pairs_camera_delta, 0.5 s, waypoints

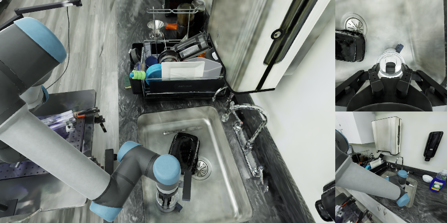R 0 323 800, 0 58 82, -12 81 -57, 62. Camera 819, 0 -58 -81

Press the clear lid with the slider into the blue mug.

position x=+0 y=+3 z=+5 rotation rx=+0.0 ry=-0.1 rz=+0.0 grip=-1
